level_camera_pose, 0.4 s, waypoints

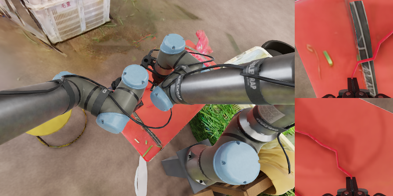R 159 682 369, 0 100 0, 39 0 92, 2. L 33 683 230, -1 100 0, 90 1 44, 1. Camera 1075, 16 90 41, 98 -18 0
R540670342500600500539500592002 L508671307499600500590501544001

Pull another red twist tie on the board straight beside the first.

R550666347500600501522500598000 L511667310500600500599500511000
